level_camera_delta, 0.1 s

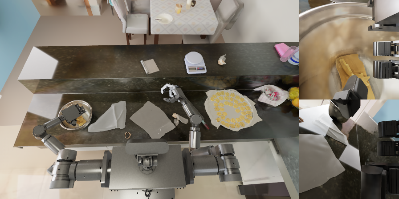R 129 1030 639, -89 45 -11, 8 -8 -99, 40, tips -59 -66 137, -68 -113 135, -44 -130 133, -6 -90 63. L -559 1157 522, -36 93 7, 35 7 93, 23, tips -57 92 119, -57 117 115, -35 143 124, -11 105 33. Camera 1257, 1 86 51, 100 -2 0

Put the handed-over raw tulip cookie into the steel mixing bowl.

R500500500500500500503t500499500i500501499m500500500r500500500 L508448500501501501502t500500500i500499499r500500500
